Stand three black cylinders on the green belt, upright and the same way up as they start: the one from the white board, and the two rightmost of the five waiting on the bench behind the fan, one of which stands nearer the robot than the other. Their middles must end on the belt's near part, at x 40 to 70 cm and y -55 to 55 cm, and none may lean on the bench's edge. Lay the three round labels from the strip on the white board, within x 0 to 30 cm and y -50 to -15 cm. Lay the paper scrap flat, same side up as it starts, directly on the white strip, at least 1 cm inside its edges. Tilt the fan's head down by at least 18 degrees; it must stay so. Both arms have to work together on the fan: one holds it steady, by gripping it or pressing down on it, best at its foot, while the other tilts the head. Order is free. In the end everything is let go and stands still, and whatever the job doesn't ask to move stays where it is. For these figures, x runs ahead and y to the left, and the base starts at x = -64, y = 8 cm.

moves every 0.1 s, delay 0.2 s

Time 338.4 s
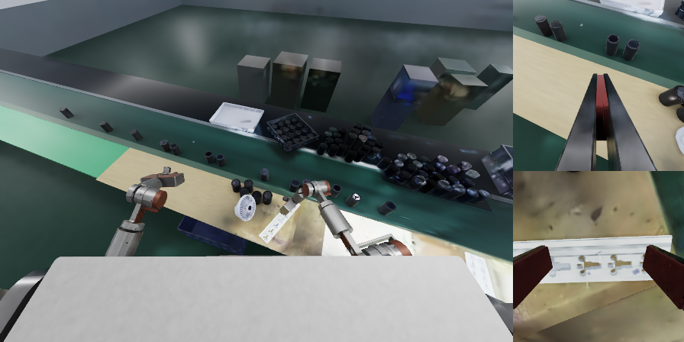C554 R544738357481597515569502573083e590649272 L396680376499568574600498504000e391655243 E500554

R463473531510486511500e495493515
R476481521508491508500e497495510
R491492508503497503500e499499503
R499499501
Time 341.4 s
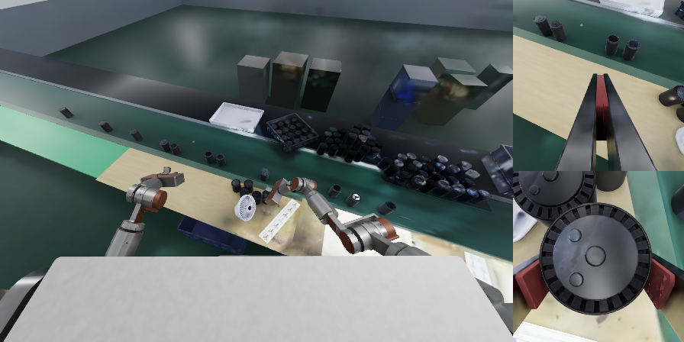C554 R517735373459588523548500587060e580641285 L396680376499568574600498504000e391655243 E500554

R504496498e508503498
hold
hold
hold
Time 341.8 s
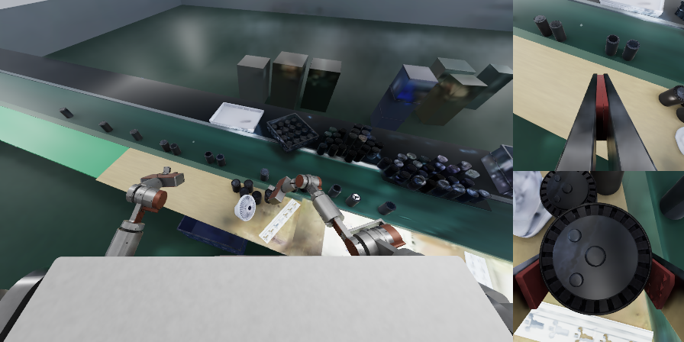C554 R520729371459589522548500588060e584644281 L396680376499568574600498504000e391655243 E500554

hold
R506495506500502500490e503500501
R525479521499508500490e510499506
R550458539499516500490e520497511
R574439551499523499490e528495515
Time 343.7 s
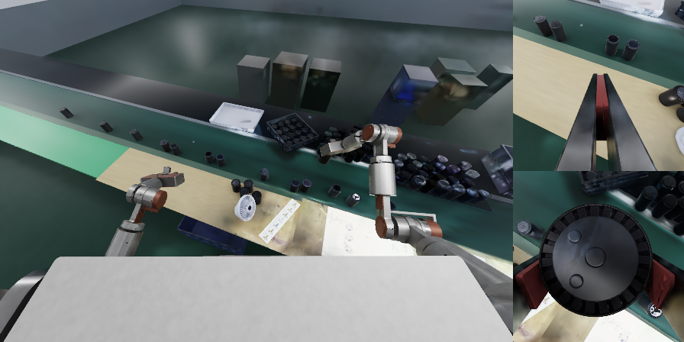C554 R595669403490588546597500522060e610637294 L396680376499568574600498504000e391655243 E500554

R569559503498521502490e521505487
R587571496499525501490e526506483
R598578485499527500490e529506481
R604579473499527499490e530504480
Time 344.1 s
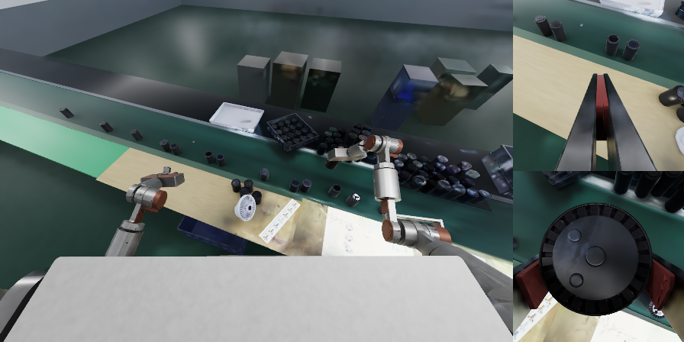C554 R616689405498589546600503499060e616638290 L396680376499568574600498504000e391655243 E500554

R602575462499526498490e529503480
R594566455500524498490e526502481
R580553455501520497490e522501482
R561538461501514497490e518500486
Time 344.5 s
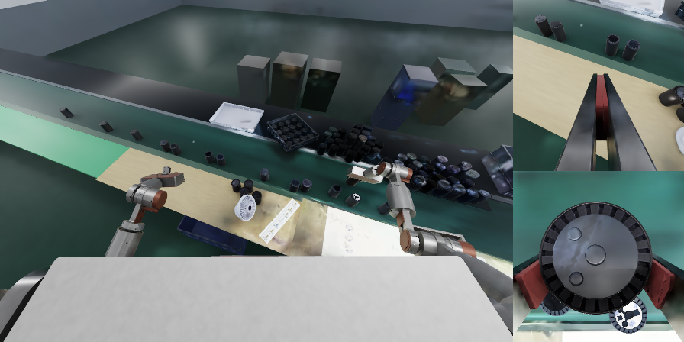C554 R658721394516589542592502460060e628640283 L396680376499568574600498504000e391655243 E500554

R536522475500508498490e511500492
R514508490500504500490e504500498
R503501499
hold
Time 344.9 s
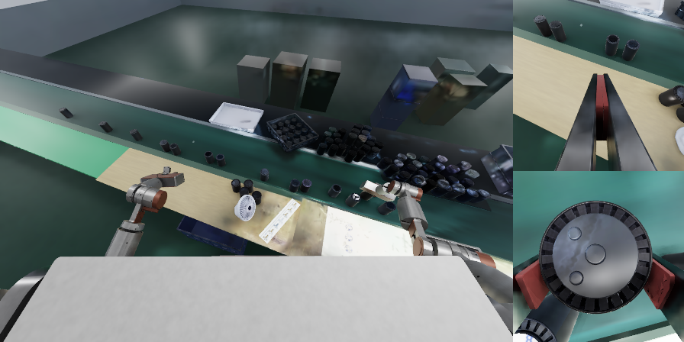C554 R680735380526588538583500444060e634640278 L396680376499568574600498504000e391655243 E500554

hold
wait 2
R500506500
R500512500
R500514500
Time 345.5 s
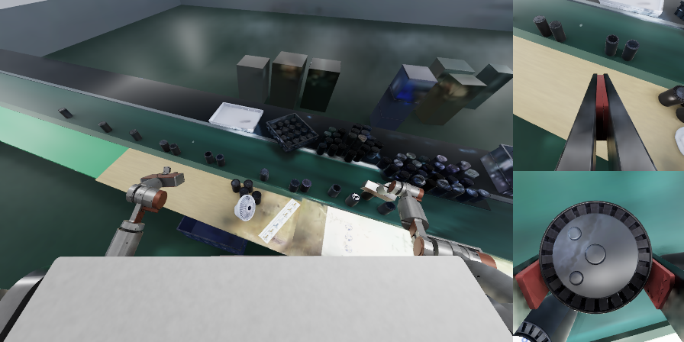C554 R681735380527588539583500443060e634639278 L396680376499568574600498504000e391655243 E500554

R500512500
R500507501
R500504501
R500502500500500500524
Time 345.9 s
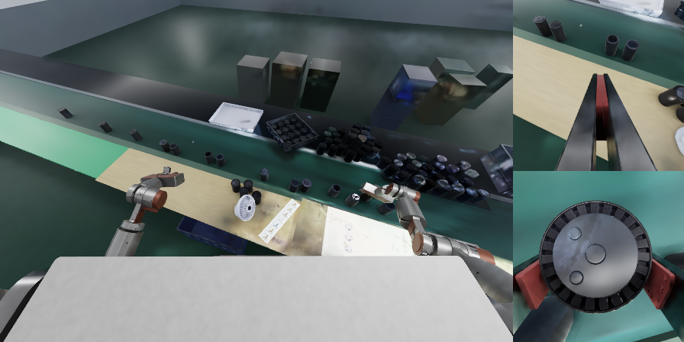C554 R681740380527588539582500443060e634638281 L396680376499568574600498504000e391655243 E500554

R500501500500500500524
R500500500500500500517
hold
hold
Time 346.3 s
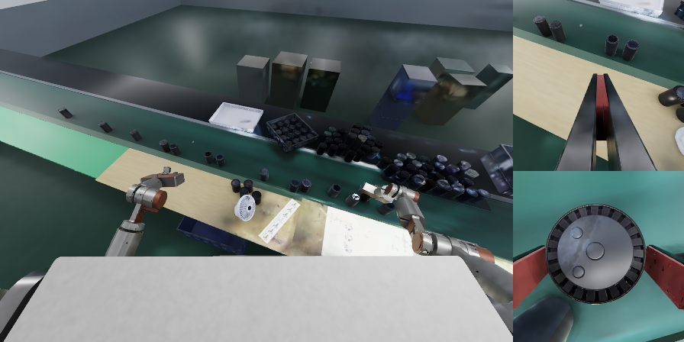C554 R681741380527588539582500443083e634638282 L396680376499568574600498504000e391655243 E500554

hold
R500494500
R500487500
R500472500
R500460499
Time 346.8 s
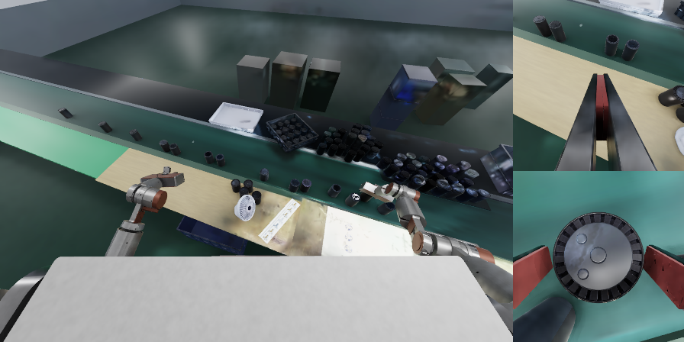C554 R681739381527588539583500444083e634638280 L396680376499568574600498504000e391655243 E500554

R500454498
R500452498
R501451499
R501451499
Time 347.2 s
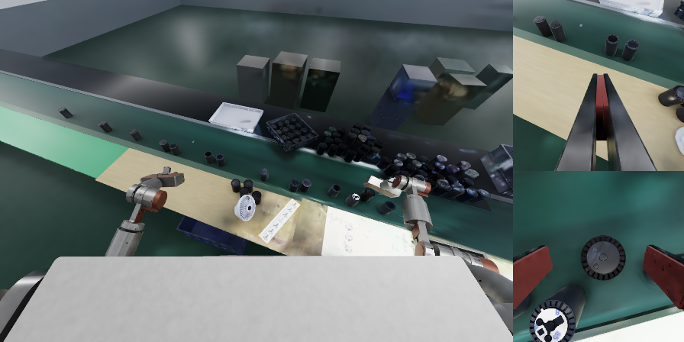C554 R679722381526588539583501444083e635641274 L396680376499568574600498504000e391655243 E500554

R501450499
R501450500
R501471500
R501492500
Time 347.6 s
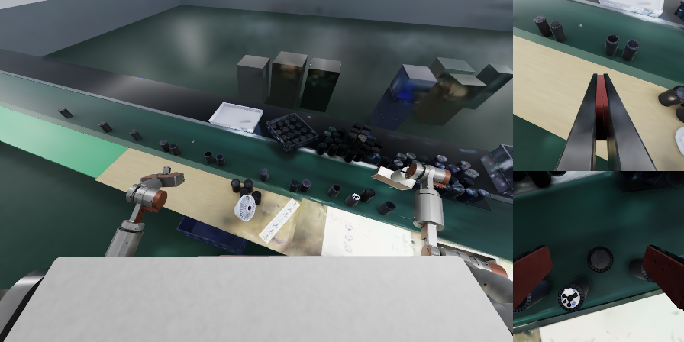C554 R680701380526588539583500444083e638641272 L396680376499568574600498504000e391655243 E500554

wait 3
B501503505
B501506511
B501509516
B501512519
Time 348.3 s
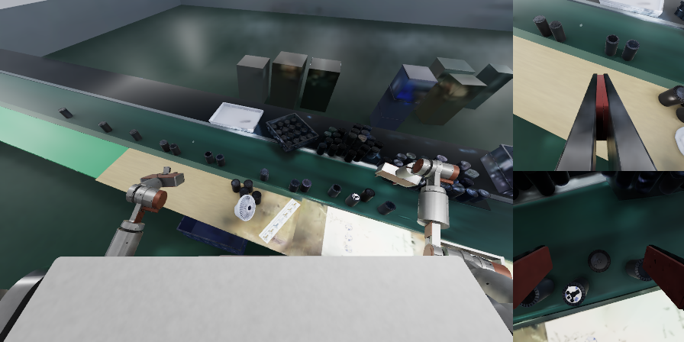C554 R680696381527588539583500444083e639640273 L395680376499568574600498504000e391655242 E500554

B500513521
B499513522
B499513522
B499513523
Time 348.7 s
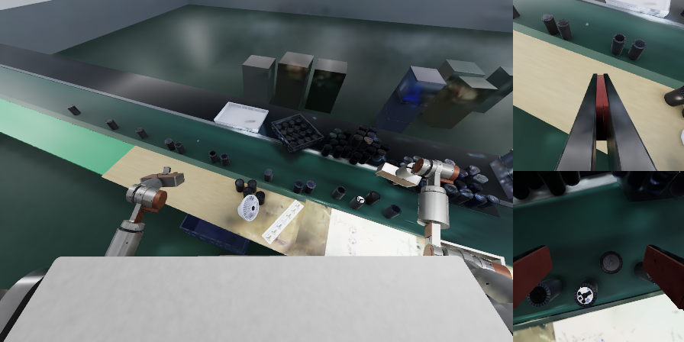C555 R677698373527588539582500442083e634642266 L392682375500568574600498502000e385656241 E500554

B499513523
B499514523
B499514523
B499514522
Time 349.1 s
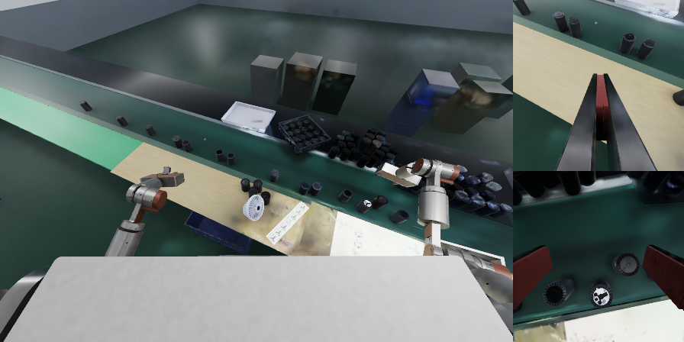C555 R678696377527588539583500444083e636641269 L393681374499568574600498504000e388655240 E500554

B499513522
B499513522
B499513522
B499513523
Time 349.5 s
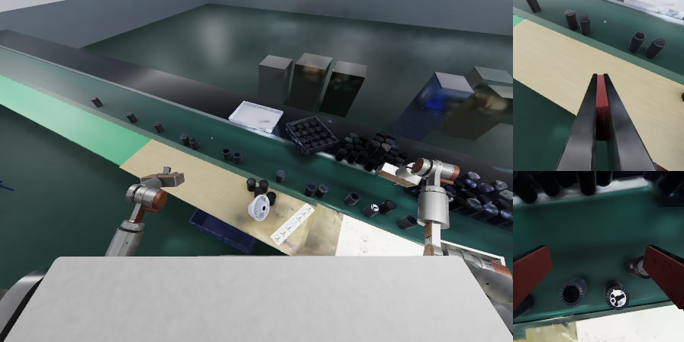C554 R677692380527588539583500444083e636637272 L392677376499568574600498504000e388651243 E500554

B499514523
B499513523
B500513523
B500513522
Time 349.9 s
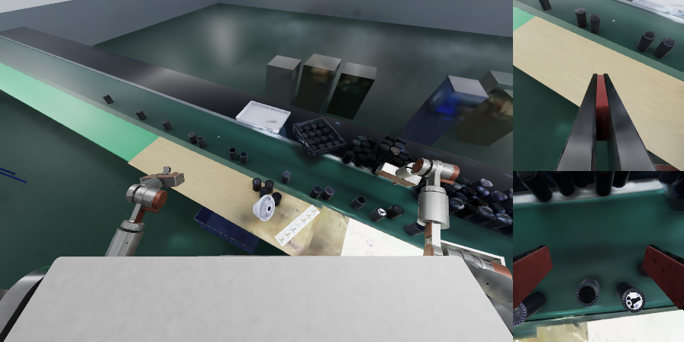C554 R672693378527588539582500443083e630637271 L387677377500568574600498503000e381652244 E500554

B500514522
B499514522
B499514522
B499513523
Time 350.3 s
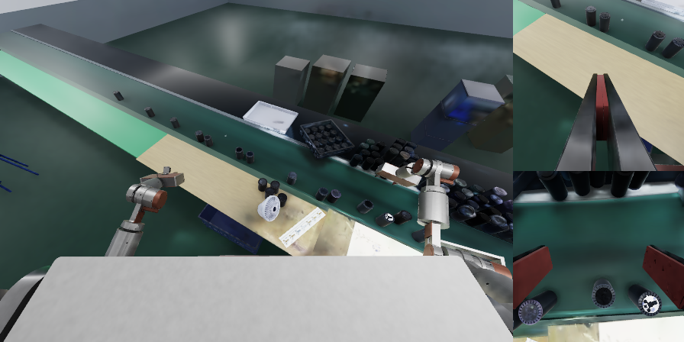C554 R680693377527588539583500444083e638637269 L395677374499568574600498504000e390652240 E500554

B499513523
B499513523
B499514522
B500514522
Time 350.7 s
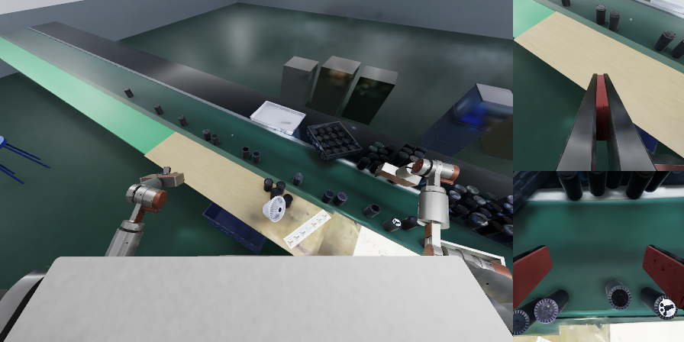C555 R678695378527588539583500444083e637640270 L393680373499568574600498504000e389654240 E500554

B500514522
B500513522
B499513523
B499513523
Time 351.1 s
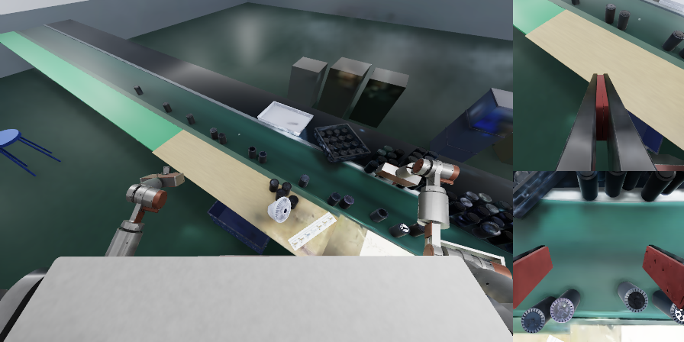C554 R683694382527588539583500444083e642638273 L398678378499568574600498504000e393653244 E500554

B499514523
B500514523
B500514522
B500514522
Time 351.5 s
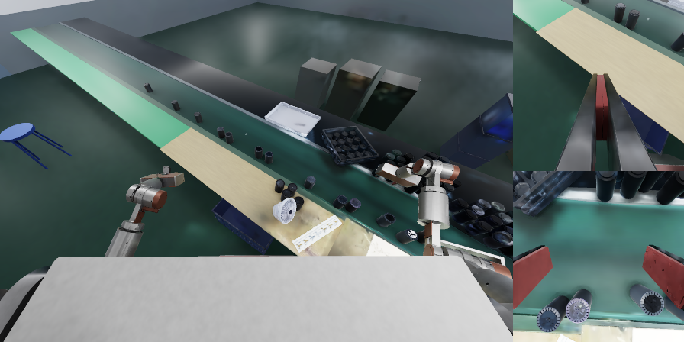C555 R676694376527588539582500443083e634638268 L391678374499568574600498503000e385653240 E500554

B499513522
B499513523
B499513523
B500510517
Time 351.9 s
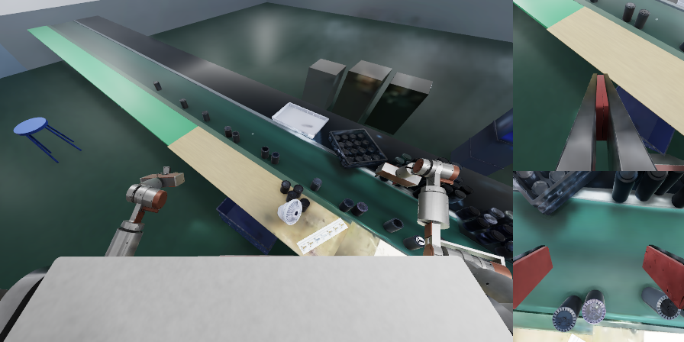C554 R680700380527588539583500444083e639644272 L395684375498568574600498504000e391659242 E500554

B500508511
B500505507
hold
hold
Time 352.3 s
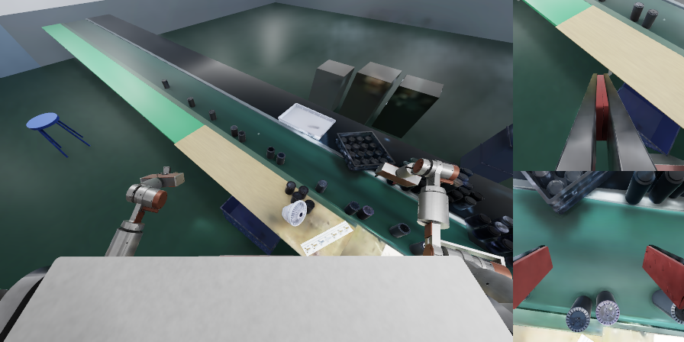C554 R679693379527588539582500443083e637637271 L394677377499568574600498503000e388652244 E500554

hold
hold
hold
hold
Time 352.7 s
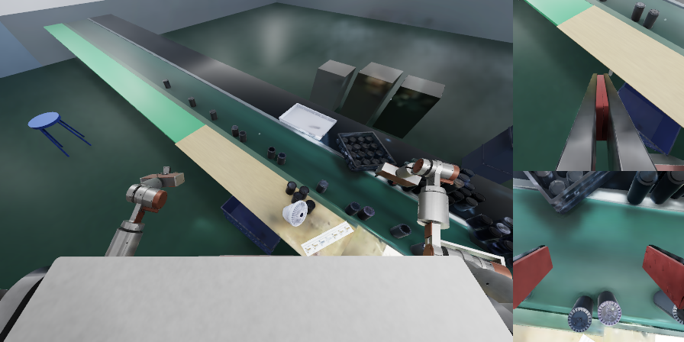C554 R679693379527588539582500443083e637638271 L394677377499568574600498503000e388652244 E500554

R496502500e498501500
R487509499499503502500e492503502
R474517497498506505500e485505504
R461524496498509508500e478507504
R449529494497511509500e471509505
R439532492496513509500e465509506
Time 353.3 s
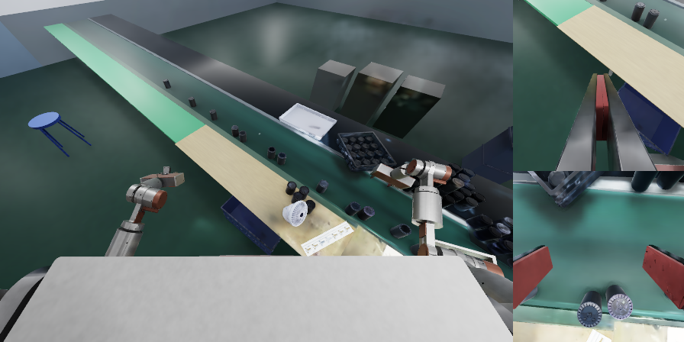C554 R672698378525590536578504437083e632639272 L394677377499568574600498503000e388652244 E500554

R431532490495515510500e461509506
R425532487494515510500e458508506
R421529485494516509500e455506504
R420525483494517509500e453505503
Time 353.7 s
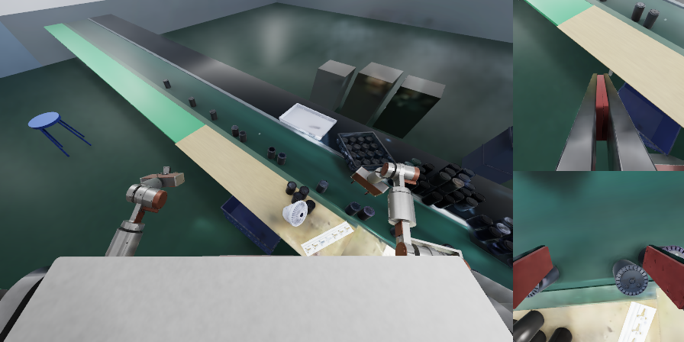C554 R646711374518595525561509421083e618642274 L394677377499568574600498503000e388652244 E500554

R420521482494516508500e454503502
R422517481494515506500e455501501
R427512480494514505500e458499500
R434508481494513504500e462497500
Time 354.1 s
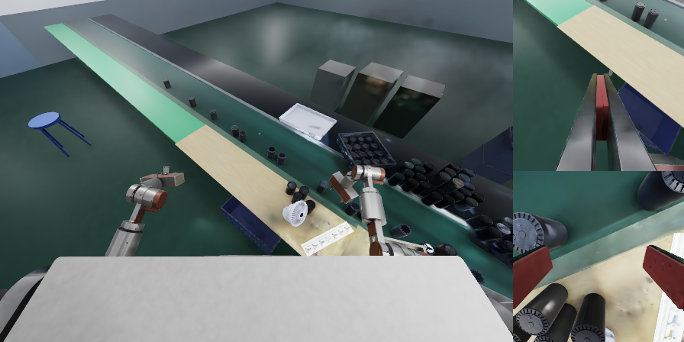C554 R613721367511598513538508408083e599644275 L394677377499568574600498503000e388652244 E500554

R443505483495511503500e467497499
R454502486496509502500e472497498
R466501489497506501500e480497498
R480500494499503500500e488498499
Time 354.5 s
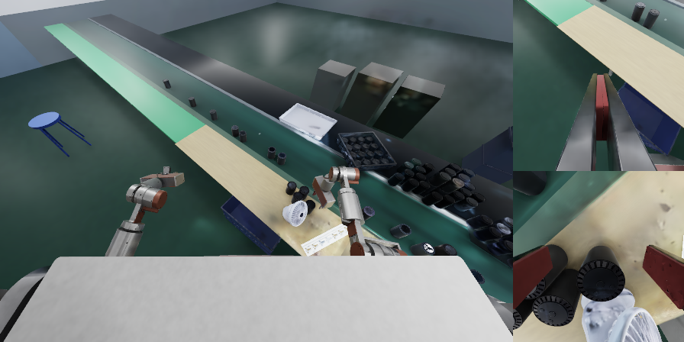C554 R588724359508600504519502402083e585643275 L394677377499568574600498503000e388652244 E500554

R493500498e495500499
hold
hold
hold
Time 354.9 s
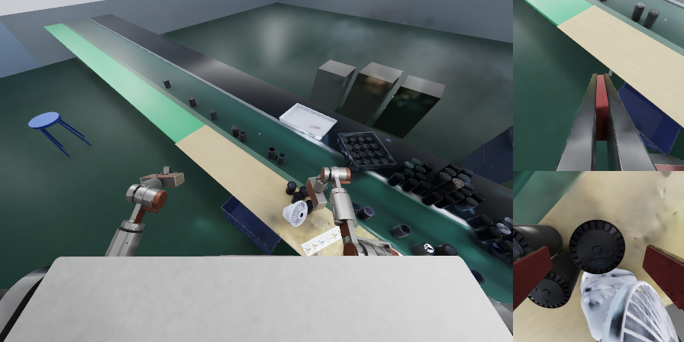C554 R580724357507600502515501401083e579643274 L394677377499568574600498503000e388652244 E500554

hold
R501506500
R502512500
R502514501
R502514501
R501509501
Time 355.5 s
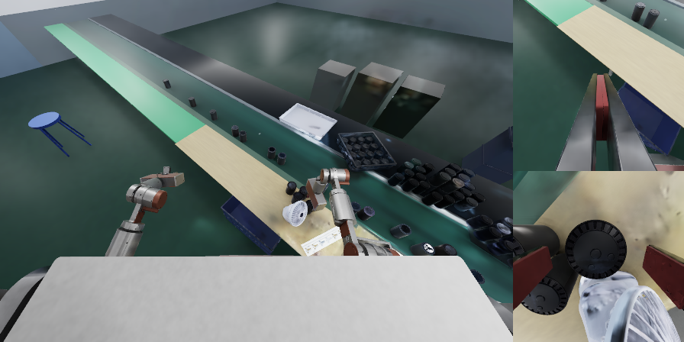C554 R580728357507600501515500401083e580643274 L394677377499568574600498503000e388652244 E500554

R501509500
R501512501
R502515500
R501514501
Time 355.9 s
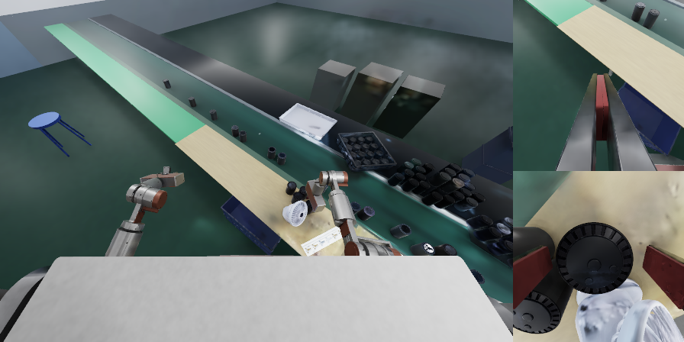C554 R581732357508600501515500401083e581642275 L394677377499568574600498503000e388652244 E500554

R501509500
R501503501500500500460e506500502
R500501500500500500460e505501502
R501500500500500500460
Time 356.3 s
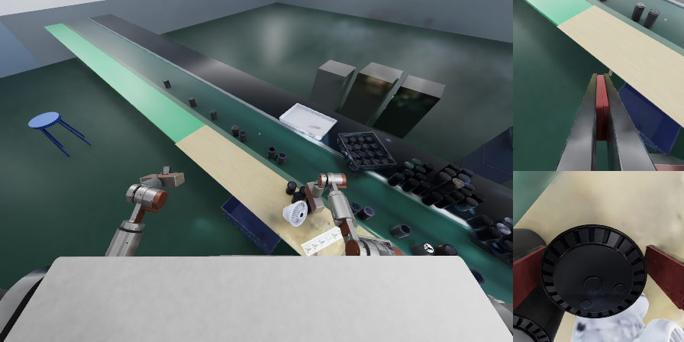C554 R581737357507600501515500401074e581642276 L394677377499568574600498503000e388652244 E500554

R500500500500500500460
R500500501500500500460
R500500501500500500460
R500496500
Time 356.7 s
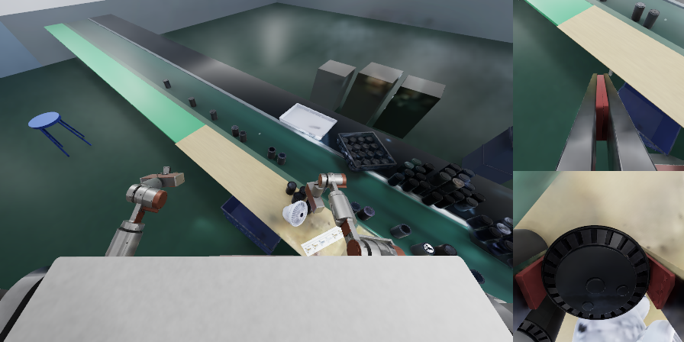C554 R581737357507600502515501401061e583642276 L394677377499568574600498503000e388652244 E500554

R500493500
R500482500
R500472500
R500465500
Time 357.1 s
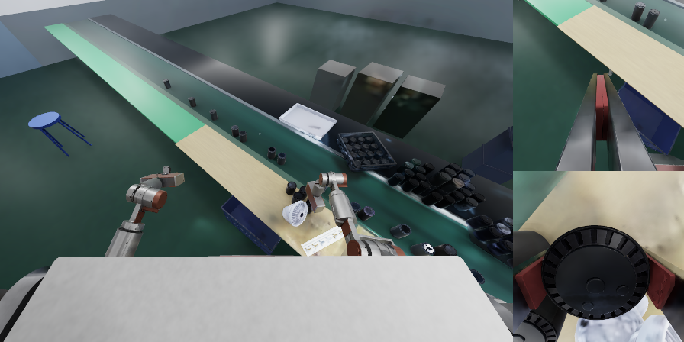C554 R582734357508600502514500401061e583642276 L394677377499568574600498503000e388652244 E500554

R500460500
R500476500
R500494500
hold
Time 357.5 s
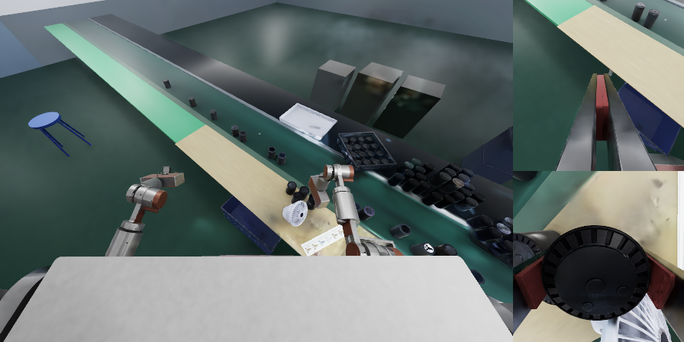C554 R582720357507600502514501401061e582643275 L394677377499568574600498503000e388652244 E500554

hold
R514500500499501500490e508501502
R552496499498502500490e528502505
R597487496497503500490e553502507
R632474492497505500490e573499507
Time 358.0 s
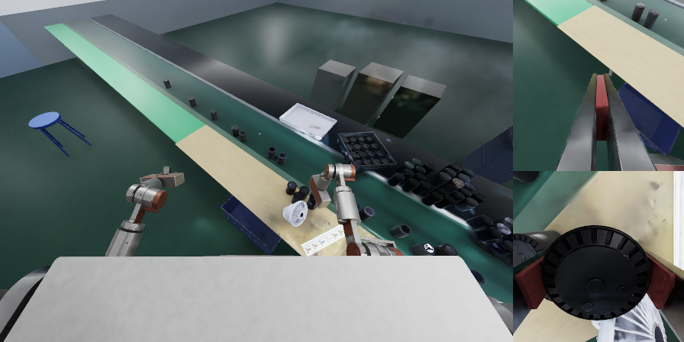C554 R586719357507600500515499401061e585643275 L394677377499568574600498503000e388652244 E500554

R647459487499505500490e585493505
R645445483501504499490e587486500
R629439480503503499490e579481497
R600445481503502499490e562481495
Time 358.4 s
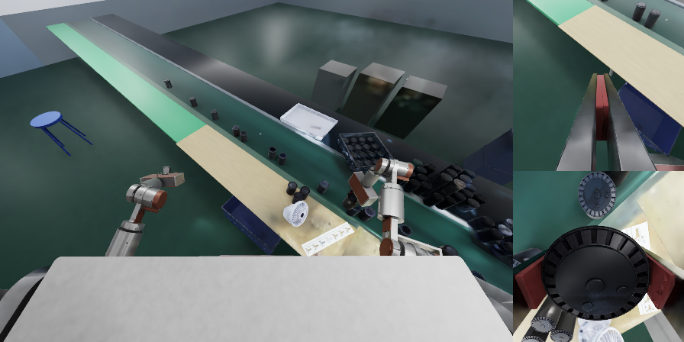C554 R639706352507600497510496401061e613642277 L394677377499568574600498503000e388652244 E500554

R560463486502501499490e538487496
R523485494e515495498
R504497499
hold
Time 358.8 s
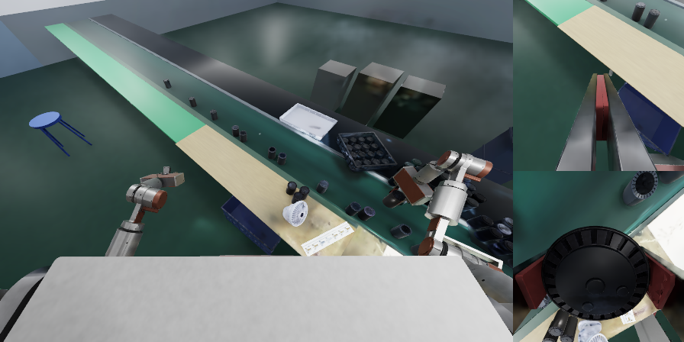C554 R675687346508600500508499400061e636636275 L395677377500568574600498503000e388652244 E500554

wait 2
R503505501e501500500
R509519503e502499500
R517536504501501501490e504498500
R522550503e505498500
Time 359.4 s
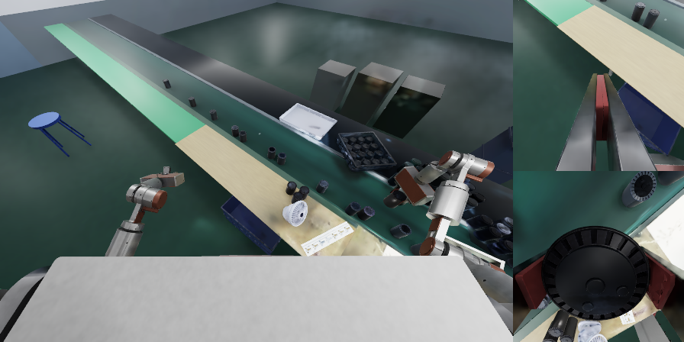C554 R676689346508600500508499400061e636635275 L394677377499568574600498503000e388652244 E500554

R523559498e506497500
R520563493500501500490e506497501
R517562489e506496501
R512555487499501500490e506496501
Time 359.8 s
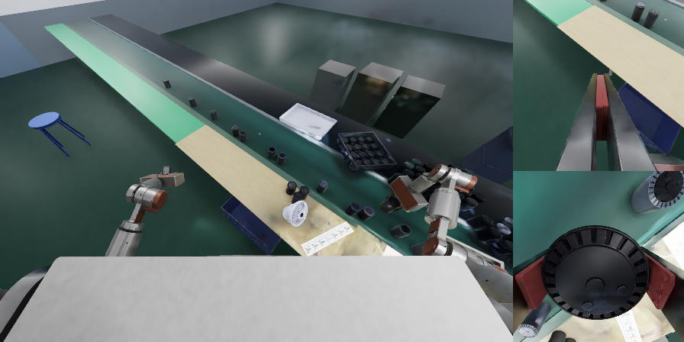C554 R684711347506600501507501400061e638634275 L394677377499568574600498503000e388652244 E500554

R508542487e505497501
R504524492e503499499
R501509497e501501499
R501502499
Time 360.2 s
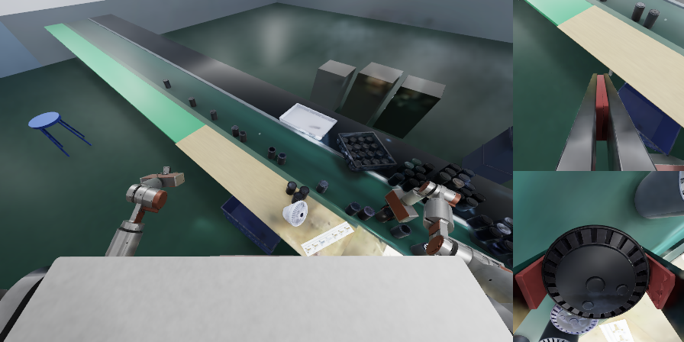C554 R688732341506600500506500400061e640633276 L394677377499568574600498503000e388652244 E500554

hold
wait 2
R500506500
R500512500
R500514500
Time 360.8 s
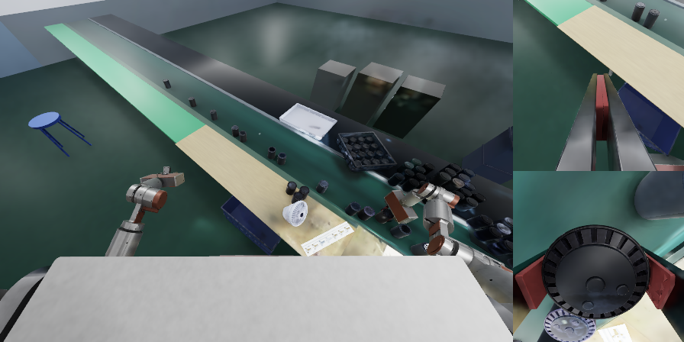C554 R688734341506600500506500400061e641633276 L394677377499568574600498503000e388652244 E500554

R501512501
R500507501
R500504501
R500502500500500499524
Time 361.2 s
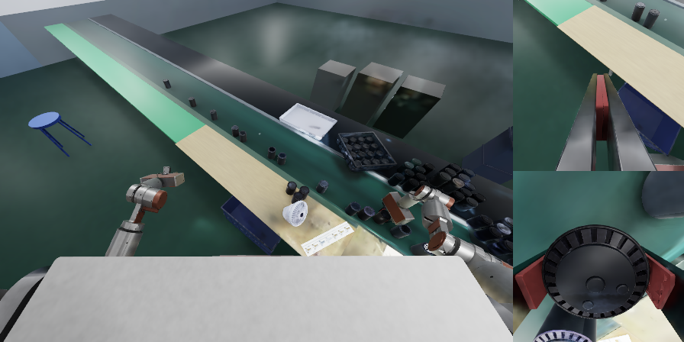C554 R688739341506600500506500400061e642631278 L394677377499568574600498503000e388652244 E500554

R501500500500500500524
R500500499500500500517
hold
hold
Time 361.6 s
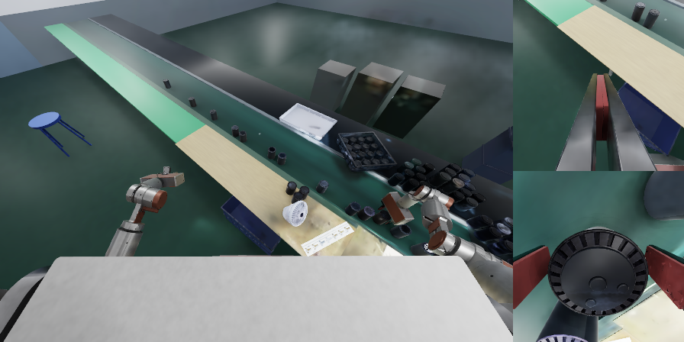C554 R689739342507600501506500400083e642631278 L394677377499568574600498503000e388652244 E500554

hold
R500494500
R500487500
R500472500
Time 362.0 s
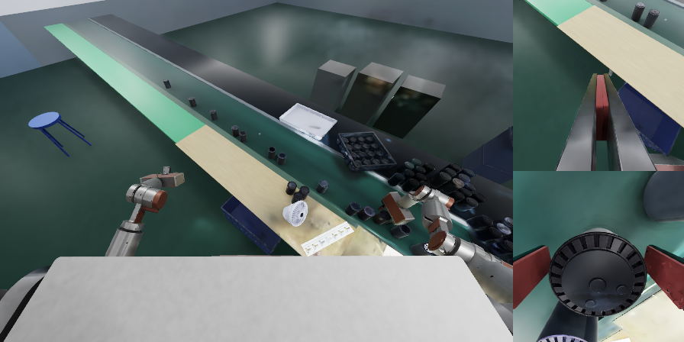C554 R689738342507600501506500400083e641631278 L394677377499568574600498503000e388652244 E500554

R500460499
R500471499500500500460
R499487499500500500460
R499495500500500500462
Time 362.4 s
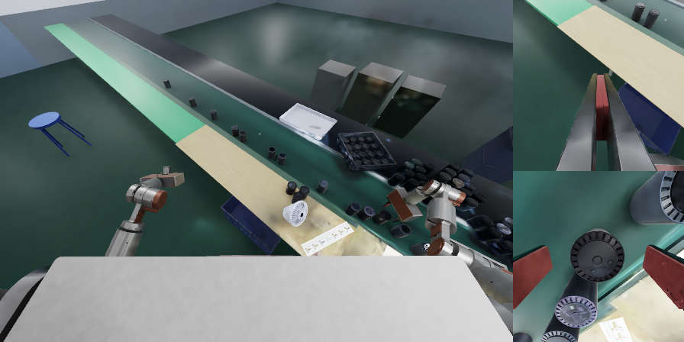C554 R690726341508600501506500400074e640634274 L394677377499568574600498503000e388652244 E500554

R500499500500500500479
R500500499500500500491
hold
hold
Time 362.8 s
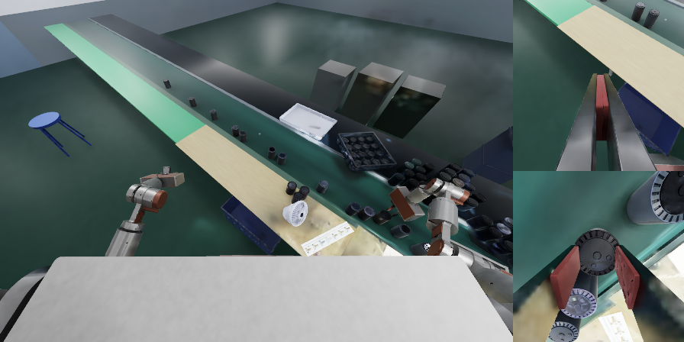C554 R690724341508600500506500400031e640634273 L394677377499568574600498503000e388652244 E500554

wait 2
B500498494
B500495488
B500492483
B500489481
B500487479
B501487478
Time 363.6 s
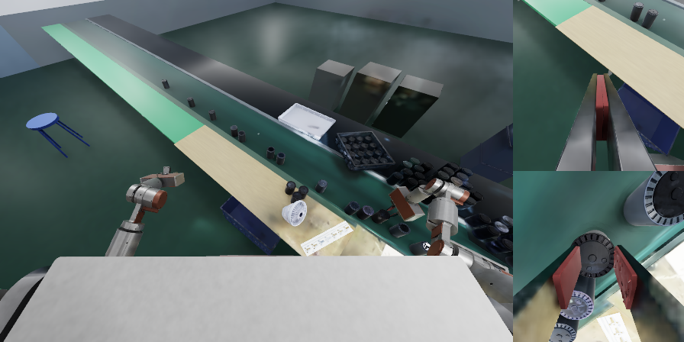C554 R690724340508600500506500400029e641634272 L395677378500568574600498503000e389652244 E500554

B501486478
B501487477
B500486477
B500486477
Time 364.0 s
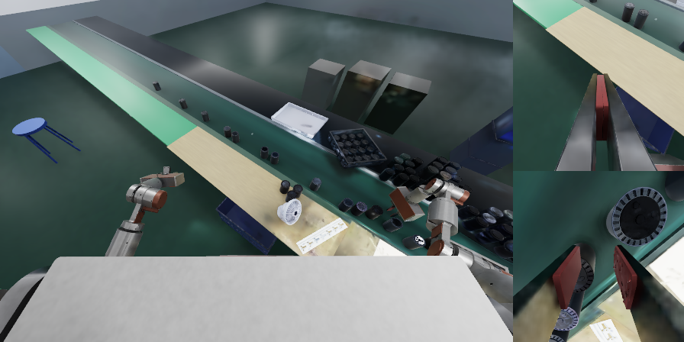C554 R693730341508600500507500400029e643641273 L397684376499568574600498503000e392659243 E500554

B500486477
B501486477
B501487477
B501487477
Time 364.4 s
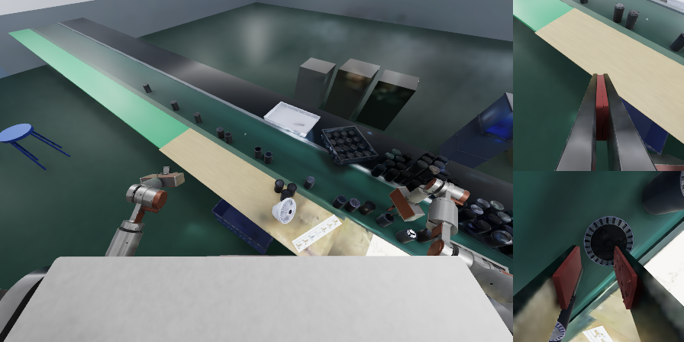C555 R688725336508600500506500400029e638635268 L394678375500568574600498502000e386653242 E500554

B501487477
B501487477
B501487477
B501487478
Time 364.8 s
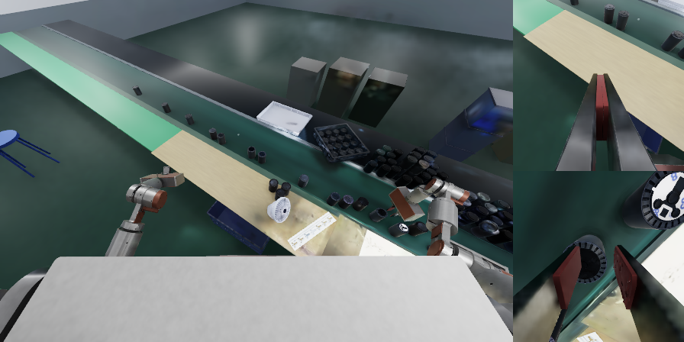C554 R696725342508600500506500400029e646635274 L401678379500568574600498503000e394653245 E500554

B500487478
B500486477
B500486477
B501486477
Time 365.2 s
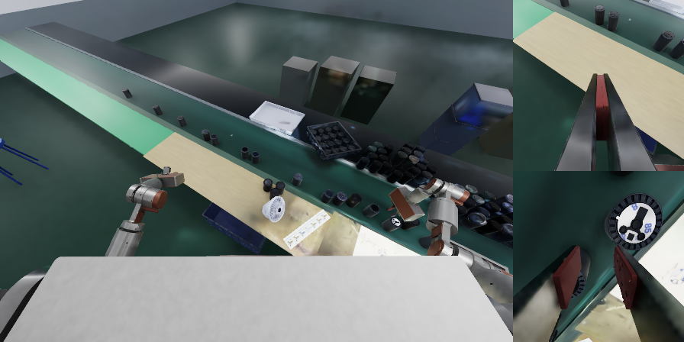C555 R691726339508600500506500400029e641637270 L396680374499568574600498503000e390654241 E500554

B501487477
B501487477
B501487477
B501487477
